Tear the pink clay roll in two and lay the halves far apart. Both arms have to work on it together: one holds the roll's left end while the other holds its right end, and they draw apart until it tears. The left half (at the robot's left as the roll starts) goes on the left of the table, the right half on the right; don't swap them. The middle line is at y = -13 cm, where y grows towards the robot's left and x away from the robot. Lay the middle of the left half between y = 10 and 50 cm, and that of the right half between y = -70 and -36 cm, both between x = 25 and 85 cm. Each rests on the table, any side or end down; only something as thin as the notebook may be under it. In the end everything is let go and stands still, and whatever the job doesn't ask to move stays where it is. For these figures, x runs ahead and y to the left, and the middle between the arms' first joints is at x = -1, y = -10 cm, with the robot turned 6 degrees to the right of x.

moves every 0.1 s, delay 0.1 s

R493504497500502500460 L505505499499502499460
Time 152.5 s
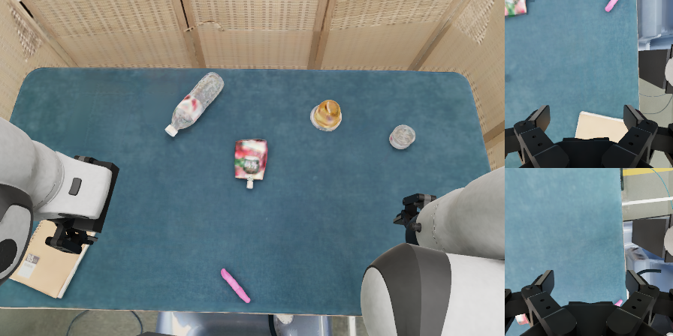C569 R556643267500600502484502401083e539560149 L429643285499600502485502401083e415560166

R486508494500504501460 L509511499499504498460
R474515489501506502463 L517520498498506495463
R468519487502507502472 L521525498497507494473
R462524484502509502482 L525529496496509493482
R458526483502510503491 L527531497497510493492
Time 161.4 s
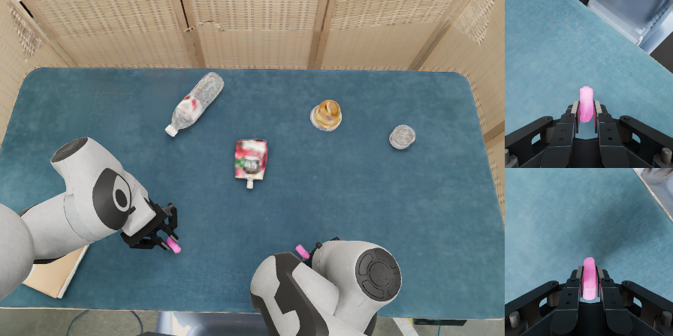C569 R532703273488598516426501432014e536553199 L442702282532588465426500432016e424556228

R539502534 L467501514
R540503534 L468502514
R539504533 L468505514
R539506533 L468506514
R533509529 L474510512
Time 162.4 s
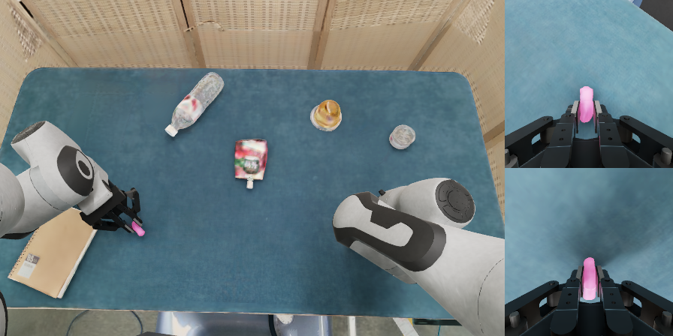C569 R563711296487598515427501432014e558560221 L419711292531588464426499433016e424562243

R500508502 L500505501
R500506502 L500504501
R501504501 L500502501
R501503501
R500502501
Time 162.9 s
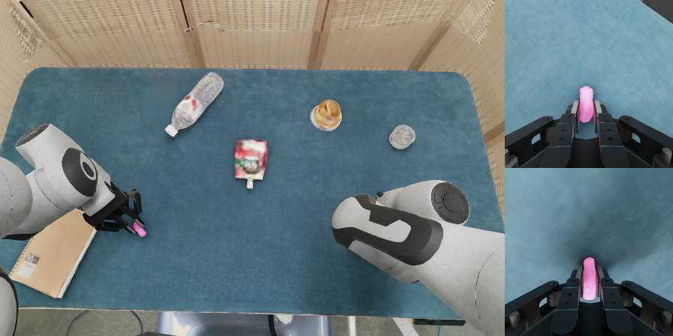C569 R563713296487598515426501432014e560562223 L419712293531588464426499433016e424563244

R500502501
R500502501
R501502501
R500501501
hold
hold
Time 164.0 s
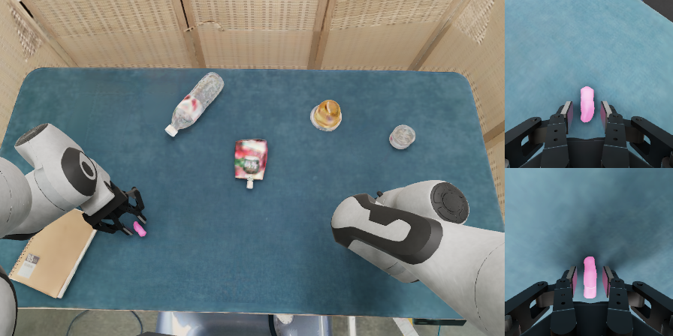C569 R563713297487598515427501432043e558560221 L419712293532588465426500433044e423562241

R500481499 L500482499
R499464499 L500465499
R499454498 L500455498
R499454498 L500454498
R499461497 L499461498
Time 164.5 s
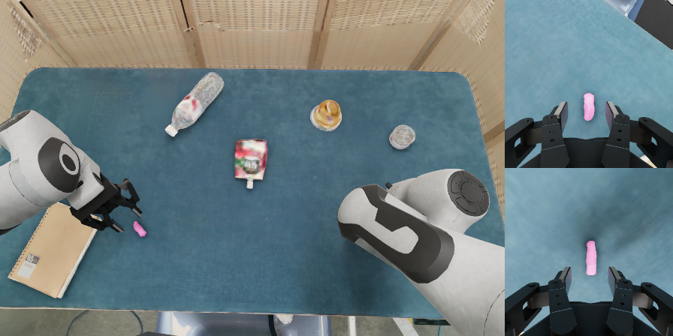C569 R563695297488598516427501432045e552556212 L419694293532588466426501433045e420557232

R500482497 L499482498
R500495498 L500495499
R500503499 L499502499
R500502500
hold
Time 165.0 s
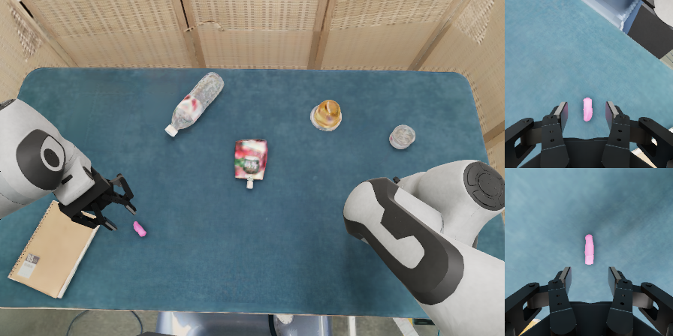C569 R563691296487598515427501432045e547554205 L419690293532588465426500433045e418555226

hold
hold
hold
hold
hold
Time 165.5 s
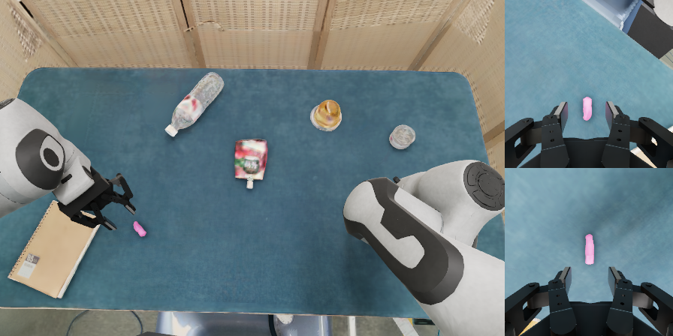C569 R563691296487598515427501432045e547554205 L419690293532588465426500433045e418555226

hold
hold
hold
hold
hold
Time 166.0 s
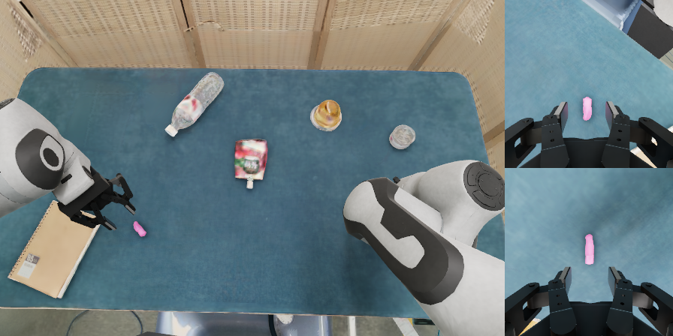C569 R563691296487598515427501432045e547554205 L419690293531588465426500433045e418555226

hold
hold
hold
hold
hold
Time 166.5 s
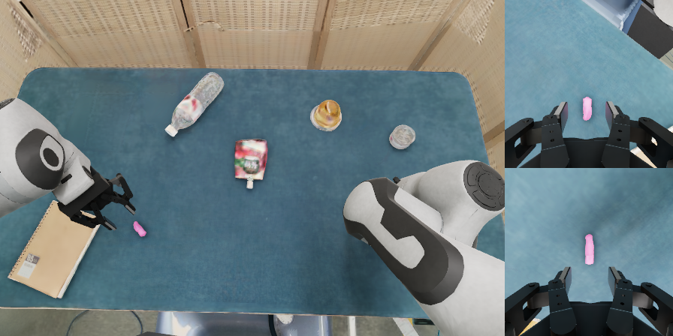C569 R563691296487598515427501432045e547554205 L419690293531588465426500433045e418555226

done
